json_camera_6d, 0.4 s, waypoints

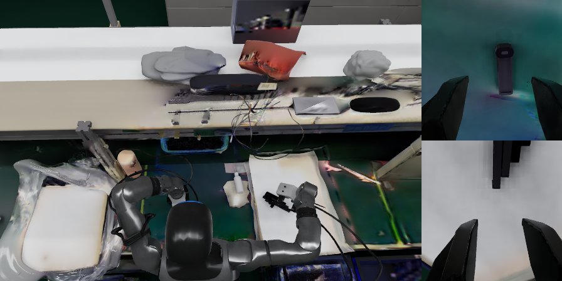R 331 258 1008, 2 53 85, 50 -74 45, 33. L -125 245 1029, -2 53 85, -98 17 -13, 49. Camera 1101, 1 -51 -86
{"right": {"position": [0.331, 0.258, 1.008], "rotation": [-0.868, -0.412, 0.278, 0.497, -0.743, 0.448], "gripper": 0.033}, "left": {"position": [-0.125, 0.245, 1.029], "rotation": [0.218, 0.829, -0.515, -0.976, 0.174, -0.134], "gripper": 0.049}}

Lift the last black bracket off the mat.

{"right": {"position": [0.331, 0.258, 1.008], "rotation": [-0.868, -0.412, 0.279, 0.497, -0.743, 0.449], "gripper": 0.033}, "left": {"position": [-0.126, 0.241, 1.030], "rotation": [0.244, 0.830, -0.501, -0.970, 0.203, -0.136], "gripper": 0.050}}
